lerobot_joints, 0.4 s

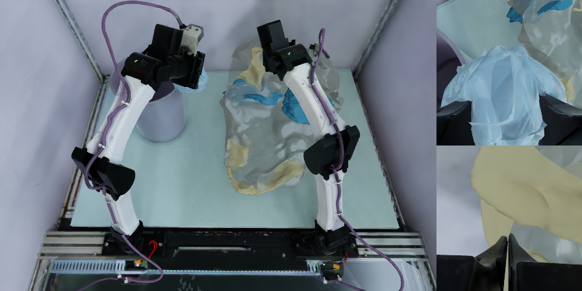R joints 23 122 137 -58 36 103, 539 -146 316, 79 -29 -55, -58 -6 -81, 2. L joints -26 106 125 -59 -1 0, 424 106 332, 70 -33 -63, -43 -90 0, 49. Camera -191 -1 960, 51 3 -86, 1 -100 -3
{"right_j1.pos": 23.4, "right_j2.pos": 122.0, "right_j3.pos": 136.7, "right_j4.pos": -57.5, "right_j5.pos": 35.7, "right_j6.pos": 102.8, "right_grip.pos": 3, "left_j1.pos": -26.0, "left_j2.pos": 105.8, "left_j3.pos": 124.8, "left_j4.pos": -58.8, "left_j5.pos": -0.6, "left_j6.pos": 0.4, "left_grip.pos": 54}

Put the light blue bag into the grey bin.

{"right_j1.pos": 23.4, "right_j2.pos": 122.0, "right_j3.pos": 136.7, "right_j4.pos": -57.5, "right_j5.pos": 35.6, "right_j6.pos": 102.8, "right_grip.pos": 0, "left_j1.pos": -18.3, "left_j2.pos": 105.8, "left_j3.pos": 128.9, "left_j4.pos": -61.1, "left_j5.pos": -0.6, "left_j6.pos": -0.3, "left_grip.pos": 7}
